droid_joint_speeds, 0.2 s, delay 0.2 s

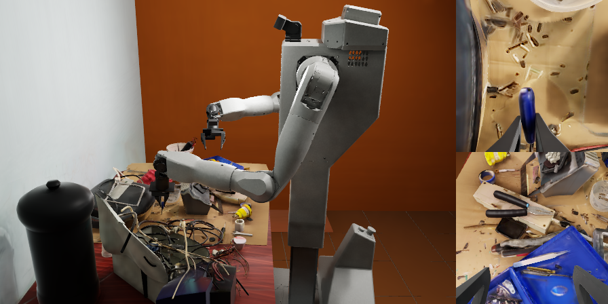R joints -13 -54 28 101 -14 -6 77, 463 -206 184, -15 75 -64, 98 19 0, 75. L joints 21 16 -20 -80 -60 26 86, 615 174 53, 9 -16 -98, -98 -20 -5, 13. Camera 90 1793 901, 14 -93 -34, -99 -15 0

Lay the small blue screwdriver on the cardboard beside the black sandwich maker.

[0.00, 0.00, 0.00, 0.00, 0.00, 0.00, 0.00, 0.15, -0.03, -0.02, 0.00, 0.06, 0.01, -0.04, -0.08, 1.00]
